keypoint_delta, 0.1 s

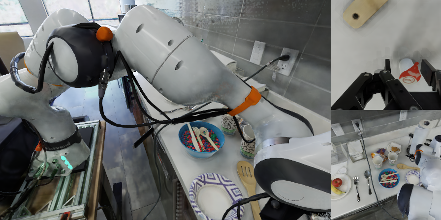R 317 479 92, 16 97 -15, 78 -3 62, 50. Camera 506, -2 56 83, 100 3 0

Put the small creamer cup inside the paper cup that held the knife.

R506504497501501496509498501
